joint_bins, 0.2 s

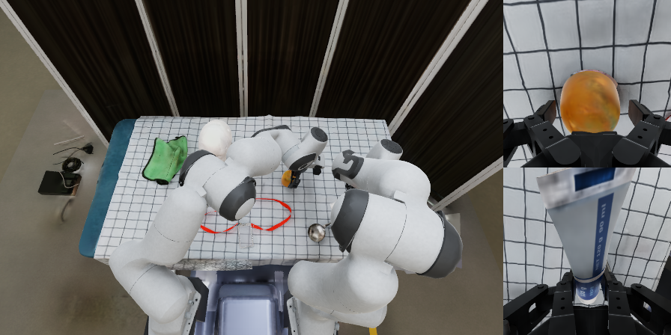R joints -18 -2 -4 -149 6 138 8, 377 -389 125, -11 12 -99, -98 -19 9, 29. L joints -38 46 -5 -90 14 126 -4, 510 -171 33, -2 20 -98, -100 2 2, 85. Camera -116 -35 1184, 50 3 -86, 6 -100 0

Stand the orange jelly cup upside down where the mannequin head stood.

128 128 128 128 128 128 128 1 128 128 129 128 127 128 128 255
